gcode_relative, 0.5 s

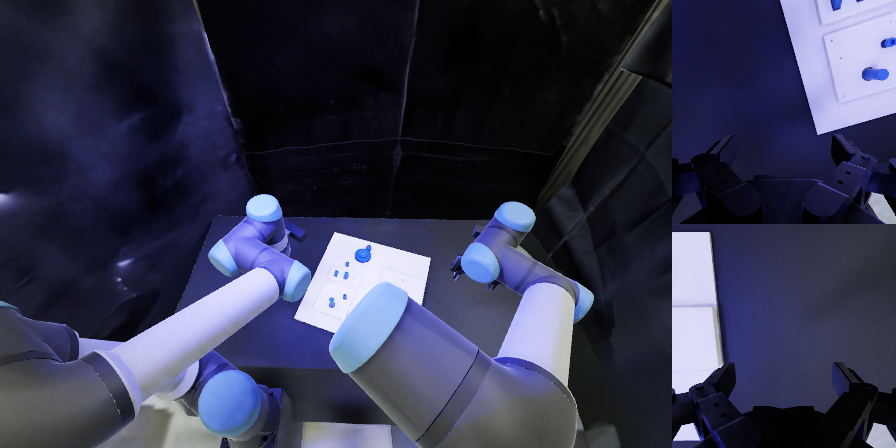R 321 -370 159, 0 0 -100, -34 -94 0, 85. L 350 191 159, 0 0 -100, -59 -80 0, 85. Camera -120 5 932, 65 3 -76, 2 -100 -2

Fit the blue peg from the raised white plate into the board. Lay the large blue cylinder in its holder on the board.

M2
